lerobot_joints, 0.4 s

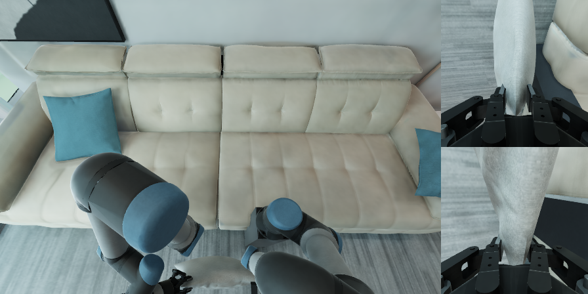R joints -34 -59 153 -165 -98 58, -224 -223 425, 35 -8 -93, 94 2 35, 27. L joints -30 -90 156 -128 -66 54, -241 118 537, 17 -57 -81, 98 5 17, 25. Camera -158 -14 1501, 51 1 -86, 2 -100 0
{"right_j1.pos": -33.6, "right_j2.pos": -58.6, "right_j3.pos": 153.2, "right_j4.pos": -165.0, "right_j5.pos": -97.5, "right_j6.pos": 57.6, "right_grip.pos": 32, "left_j1.pos": -30.3, "left_j2.pos": -89.5, "left_j3.pos": 156.0, "left_j4.pos": -128.2, "left_j5.pos": -66.0, "left_j6.pos": 53.9, "left_grip.pos": 29}

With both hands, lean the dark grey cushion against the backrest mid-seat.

{"right_j1.pos": -24.7, "right_j2.pos": -63.0, "right_j3.pos": 150.8, "right_j4.pos": -157.8, "right_j5.pos": -98.0, "right_j6.pos": 71.6, "right_grip.pos": 0, "left_j1.pos": -20.1, "left_j2.pos": -105.0, "left_j3.pos": 155.0, "left_j4.pos": -120.3, "left_j5.pos": -65.0, "left_j6.pos": 70.6, "left_grip.pos": 0}
